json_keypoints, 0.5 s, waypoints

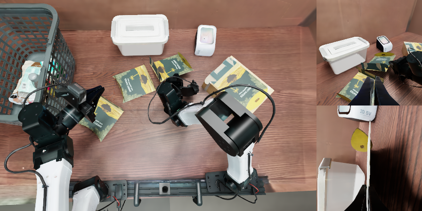R 444 -84 60, 91 -23 -35, -38 -12 -92, 2. L 307 189 266, 74 -66 -14, -66 -75 2, 0. Camera 60 29 792, 33 -3 -94, -8 -100 0
{"right": {"points": [334.8, -56.2, 101.4, 448.0, -82.5, 69.8, 439.9, -85.1, 50.0]}, "left": {"points": [218.0, 268.2, 282.3, 300.0, 181.5, 265.7, 313.3, 196.5, 265.4]}}

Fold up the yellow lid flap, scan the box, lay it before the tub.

{"right": {"points": [335.0, -55.8, 100.4, 450.7, -81.9, 72.0, 431.5, -88.1, 33.2]}, "left": {"points": [217.8, 267.9, 282.4, 300.0, 181.5, 265.7, 313.3, 196.5, 265.4]}}
